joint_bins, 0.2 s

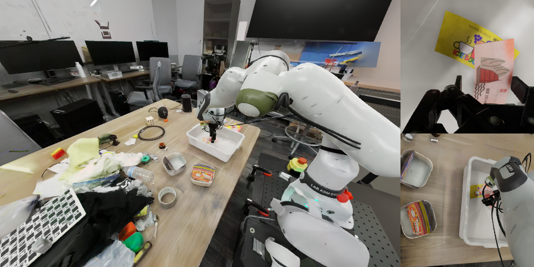R joints 17 60 -43 -102 59 136 87, 568 -248 21, 0 1 -100, 55 -83 -1, 73. Camera 276 507 657, 37 -72 -59, -87 -48 3

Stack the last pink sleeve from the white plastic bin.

128 128 128 128 128 128 128 225
